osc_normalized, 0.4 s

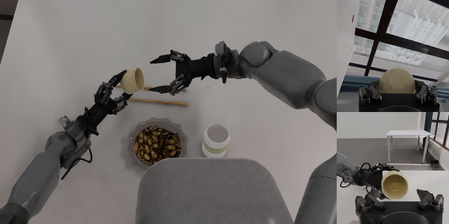R 591 51 233, 4 93 -36, 100 -4 0, 88. L 596 114 209, 69 -68 25, 1 36 93, 75. Camera -45 6 1373, 42 0 -91, -1 -100 0

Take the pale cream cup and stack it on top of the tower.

[-0.005, 0.013, -0.004, 0.000, 0.000, 0.000, -1.00, 0.003, 0.000, -0.001, 0.000, 0.000, 0.000, 0.22]
